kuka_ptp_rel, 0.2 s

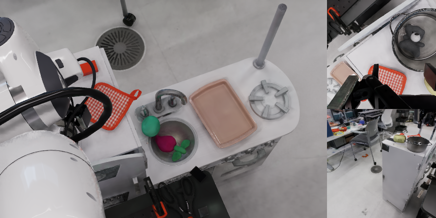R joints 10 -1 -6 -130 -7 124 43, 488 16 125, -11 -10 -99, 56 82 -15, 69. Camera 96 -65 1054, 35 -13 -93, -34 -94 0

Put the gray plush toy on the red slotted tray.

PTP_REL {A1 1.62, A2 1.18, A3 1.57, A4 1.54, A5 0.68, A6 -2.04, A7 5.80}
GRIP(68.1)
